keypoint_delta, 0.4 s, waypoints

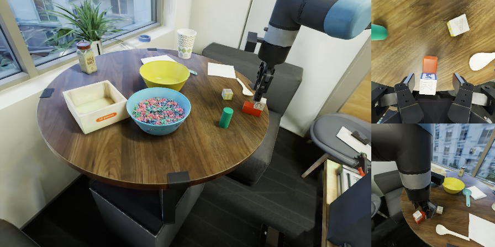R 258 315 533, 0 100 0, 28 0 96, 60. Camera 392, 6 66 75, 100 -10 0

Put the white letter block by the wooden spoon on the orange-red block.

R427519568530500492470500507
